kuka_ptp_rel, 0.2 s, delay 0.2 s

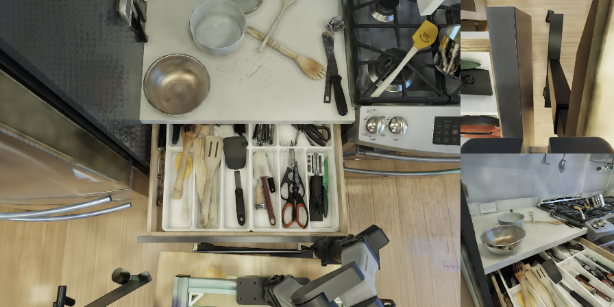R joints -60 94 32 -28 -4 31, 113 -129 -37, 5 3 -100, -100 1 -5, 0. Camera 149 123 1022, 23 0 -97, 0 -100 1

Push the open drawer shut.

PTP_REL {A1 1.11, A2 1.06, A3 0.46, A4 1.71, A5 -1.68, A6 1.46}
